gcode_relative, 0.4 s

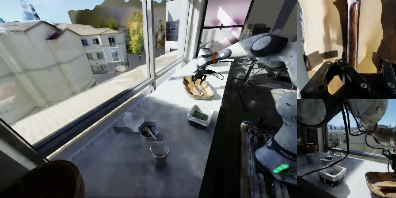R 513 -554 81, 0 0 -100, 86 51 0, 59. Camera 322 564 615, 50 -66 -56, -82 -57 -6

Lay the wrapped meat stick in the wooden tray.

G91 G1 X-22.2 Y24.6 Z38.5 A0.0 B0.0 C0.2 S87.6
